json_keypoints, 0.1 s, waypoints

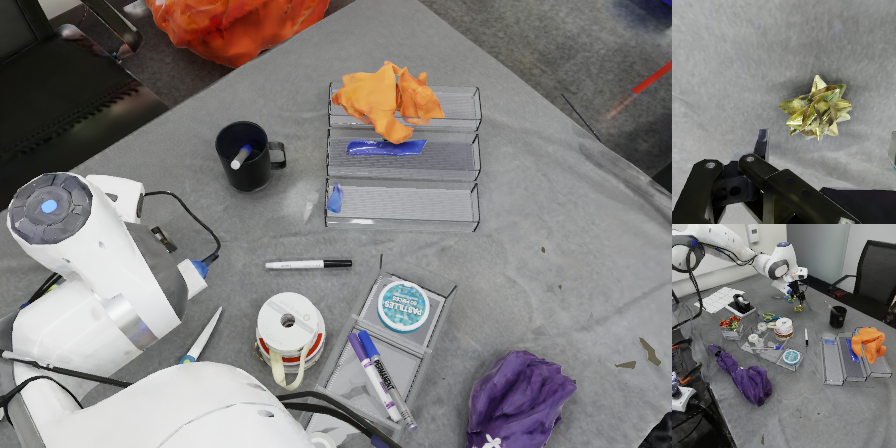R 830 -17 72, 24 0 -97, 3 100 1, 87. Camera 425 -63 804, 35 -29 -89, -64 -77 0
{"arm": {"points": [800.8, -17.1, 188.4, 828.6, -71.0, 71.7, 831.6, 36.4, 72.3]}}

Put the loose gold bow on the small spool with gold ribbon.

{"arm": {"points": [803.2, -18.8, 169.9, 831.1, -73.2, 53.4, 833.5, 34.6, 53.5]}}
